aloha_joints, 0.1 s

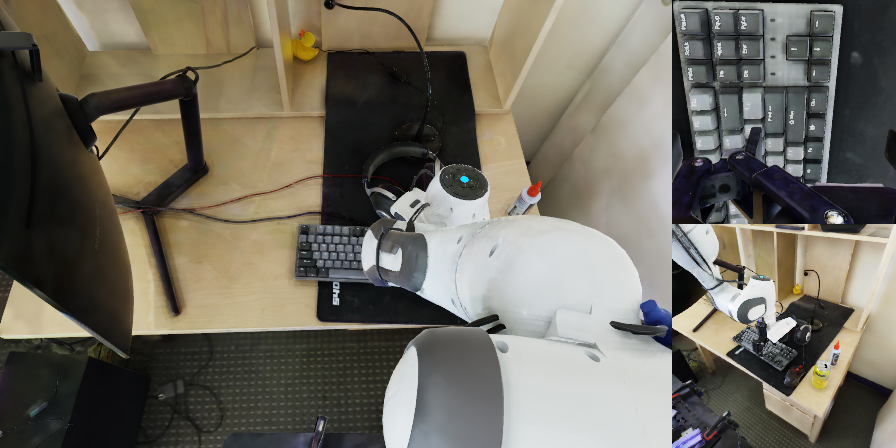R joints -22 17 11 -137 -5 154 -94, 494 -84 77, 1 1 -100, -100 5 -1, 89. Camera 167 87 936, 45 0 -89, 0 -100 0
[-0.376, 0.304, 0.190, -2.393, -0.092, 2.692, -1.648, 1.00]

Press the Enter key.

[-0.399, 0.101, 0.220, -2.434, -0.021, 2.530, -1.695, 1.00]
